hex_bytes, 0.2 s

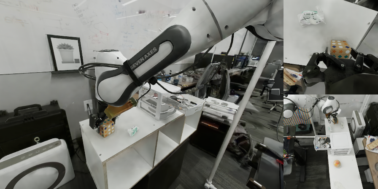R -146 356 436, -11 99 9, -62 1 -79, 82. Camera 687, 2 38 92, 100 -6 0

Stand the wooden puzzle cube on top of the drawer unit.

8008047FE80080080085A
